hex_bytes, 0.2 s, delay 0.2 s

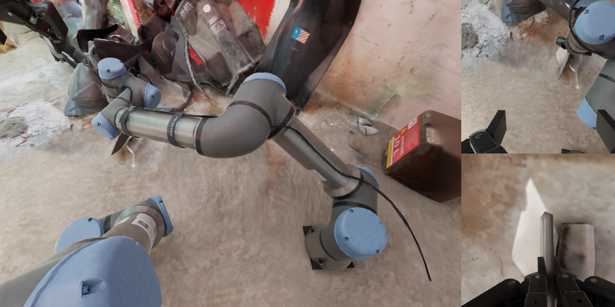R -430 684 578, -23 97 2, 95 23 -23, 7. L -400 236 418, -28 93 24, 96 25 14, 87. Camera 749, 2 83 56, 100 -3 0

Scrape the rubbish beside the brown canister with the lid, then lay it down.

7FF89D7E17D17F87F4FFA800800800800800800002
